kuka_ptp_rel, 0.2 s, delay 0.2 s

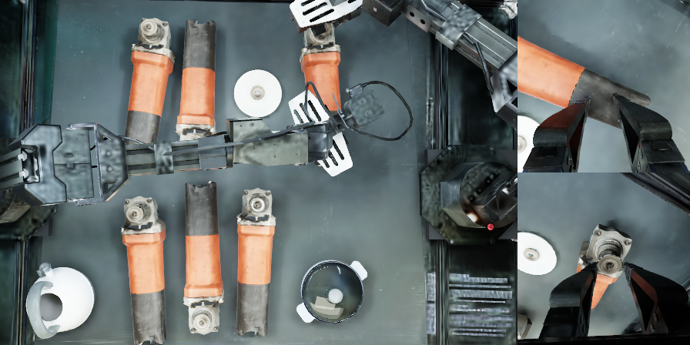R joints -46 20 -4 1 74 18, 309 -152 110, -1 0 -100, 45 -89 -1, 30. L joints 7 46 -37 16 52 -32, 122 -171 76, 27 -44 -86, -86 -52 0, 25. Camera 1 -8 852, 5 -3 -100, 1 -100 3

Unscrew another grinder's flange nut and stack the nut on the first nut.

R: PTP_REL {A1 0.20, A2 -0.01, A3 -0.08, A4 -0.03, A5 0.18, A6 -22.47}
R: GRIP(0.0)
L: PTP_REL {A1 0.03, A2 0.10, A3 -0.35, A4 -0.10, A5 0.26, A6 0.14}
L: GRIP(24.0)
